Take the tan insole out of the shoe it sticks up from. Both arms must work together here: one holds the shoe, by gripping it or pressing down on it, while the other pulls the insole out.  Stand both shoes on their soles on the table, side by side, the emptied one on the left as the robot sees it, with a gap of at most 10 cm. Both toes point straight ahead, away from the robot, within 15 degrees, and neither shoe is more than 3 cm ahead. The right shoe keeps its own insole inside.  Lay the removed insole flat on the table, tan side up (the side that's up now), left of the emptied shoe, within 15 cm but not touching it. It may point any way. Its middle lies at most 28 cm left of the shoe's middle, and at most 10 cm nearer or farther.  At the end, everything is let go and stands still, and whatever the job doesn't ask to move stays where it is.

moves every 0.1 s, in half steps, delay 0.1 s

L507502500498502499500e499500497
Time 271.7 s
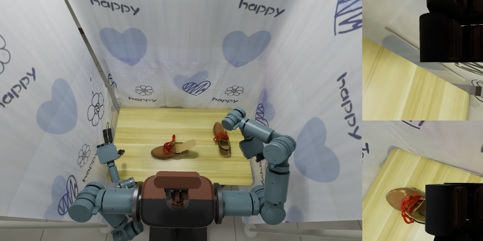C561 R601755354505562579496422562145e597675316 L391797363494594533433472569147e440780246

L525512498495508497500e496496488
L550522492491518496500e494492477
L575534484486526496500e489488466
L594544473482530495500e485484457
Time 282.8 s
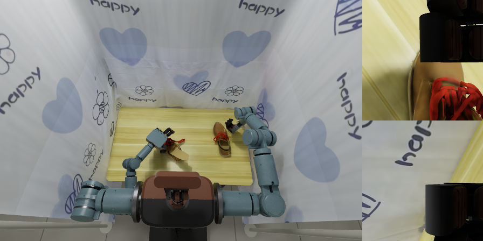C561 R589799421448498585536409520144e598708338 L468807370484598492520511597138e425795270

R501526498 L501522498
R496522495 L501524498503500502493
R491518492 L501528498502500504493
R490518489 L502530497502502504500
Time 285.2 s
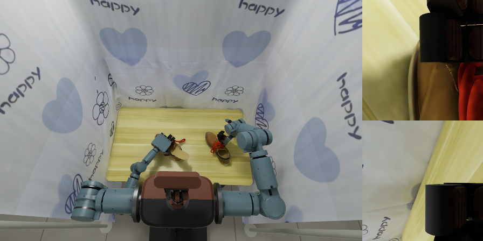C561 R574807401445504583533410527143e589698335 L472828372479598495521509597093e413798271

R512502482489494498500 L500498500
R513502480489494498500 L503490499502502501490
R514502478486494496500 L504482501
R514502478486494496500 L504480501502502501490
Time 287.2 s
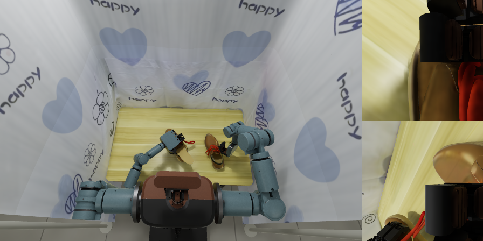C561 R571808379437525574524416549143e587693331 L486818374474596509548505588093e413797285

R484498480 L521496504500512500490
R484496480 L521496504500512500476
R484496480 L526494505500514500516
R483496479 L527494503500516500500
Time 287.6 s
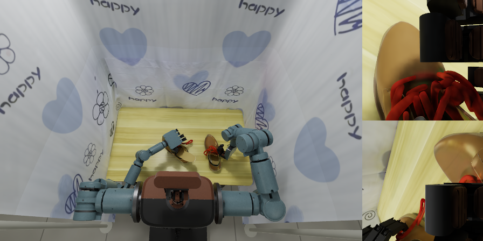C561 R568808374437525574524416549143e585690330 L491817375475596511556505583046e412795292

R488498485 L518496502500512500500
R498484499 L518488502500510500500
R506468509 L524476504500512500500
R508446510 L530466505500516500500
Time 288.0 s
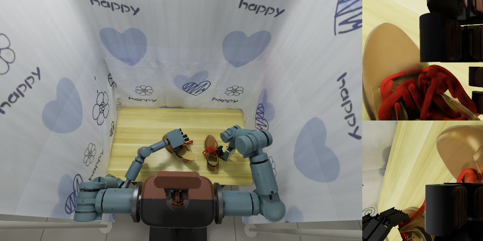C561 R566807372436525573524417550143e583688328 L495816375476596513563505578049e412794297

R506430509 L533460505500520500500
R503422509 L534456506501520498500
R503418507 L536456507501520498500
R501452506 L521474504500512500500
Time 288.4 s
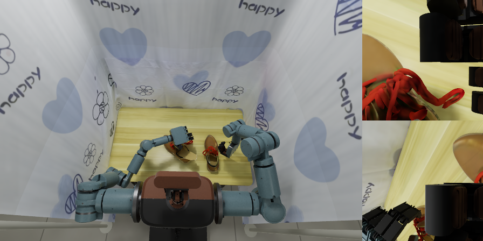C561 R568791374437526573524417550143e586680322 L503807376479596517574505567049e416788306

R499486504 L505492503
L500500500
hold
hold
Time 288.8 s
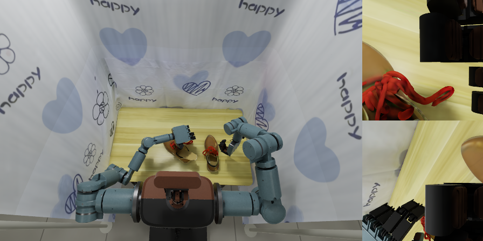C561 R568787374437525573524416549143e587678320 L505805376479596518577505564049e417786309

L491502496498492499511
L479504491495484497511
L475506491495484497516
L475506491494484498513
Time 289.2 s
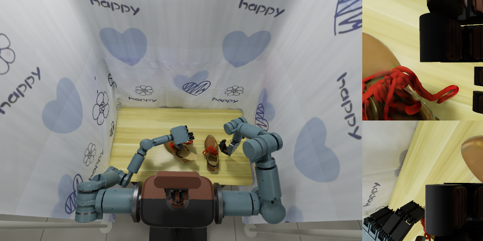C561 R568787374437525573524416549143e587678320 L502806374480597513572505569060e416789306

L475504491494484498518
L477504492495484497513
L477506492495484497517
L475506491495484497513
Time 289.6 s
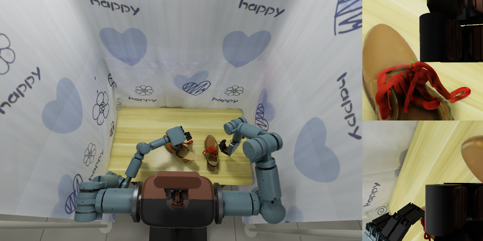C561 R568787374437525573524416549143e587678320 L497807373481598506563508577082e414792300

L475506491495484497517
L475506491494484498513
L475506491494484498517
L477504492495484497513
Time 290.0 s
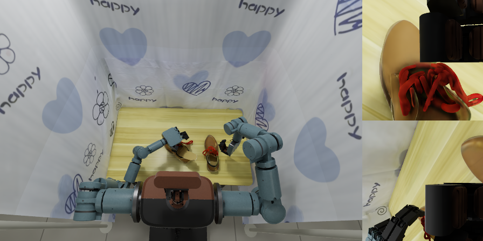C561 R568787374437525573524416549143e587678320 L491808371482598500553510584104e414795293

L478504490495484497517
L476504489495484497513
L476504489493484496517
L475506491492484497513
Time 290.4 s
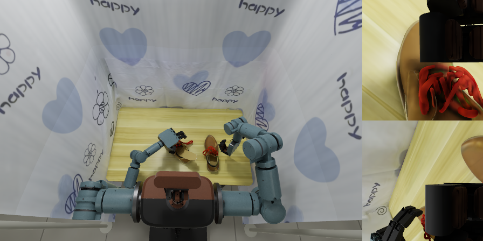C561 R568787374437525573524416549143e587678320 L486809369485599493543512589126e415796285

L480508494496486499512
L484510495498488499507
L491516499502494504500
L496522502506500509500
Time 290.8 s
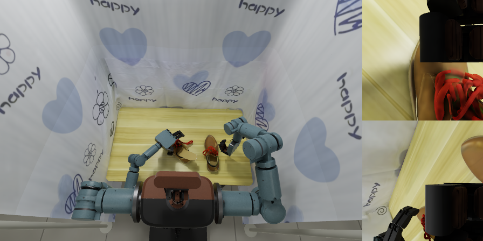C561 R568787374437525573524416549143e587678320 L482811368487599490534514593139e417797279

L499524504507502507492
L499526504507502507492
L501526503506502506493
L502526501504502505500
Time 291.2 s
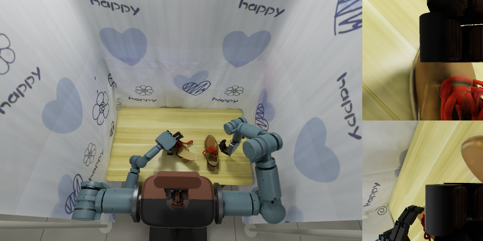C561 R568787374437525573524416549143e587678320 L482816369481598495534511593132e415797278

L502526501
L502526501
L500528500
L500528500
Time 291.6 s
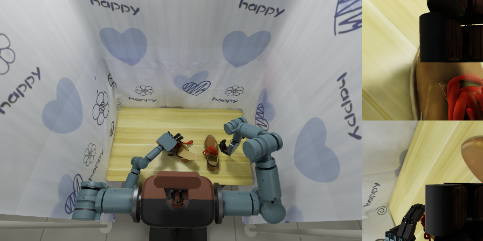C561 R568787374437525573524416549143e587678320 L482821370479598497535510593129e412798279

L501526498500500500495e494502498
L503524499500500500495e494500498
L503516499
L503512502500500500491
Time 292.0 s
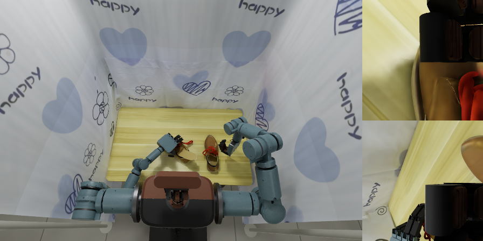C561 R568787374437525573524416549143e587678320 L482826370479598497535510593123e410798279

L506512502500500500490
L511508502500500500477
L514502504500500500479
L509500504
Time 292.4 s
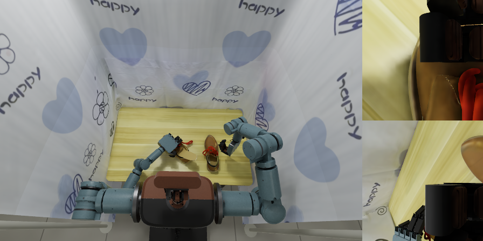C561 R568787374437525573524416549143e587678320 L484828370479598497534510593093e409798280

L508500503500500500480
L508500503500500500477
L506498502500500500475
L502498501500500500475
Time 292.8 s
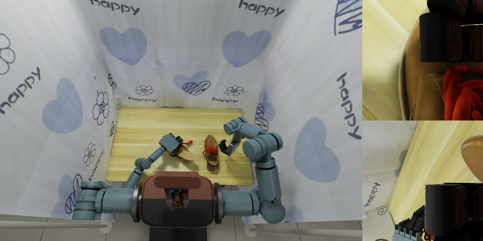C561 R568787374437525573524416549143e587678320 L485828371479598497534510593087e411798281

L500496500500500500474
L500492500
L502484501
L502478501
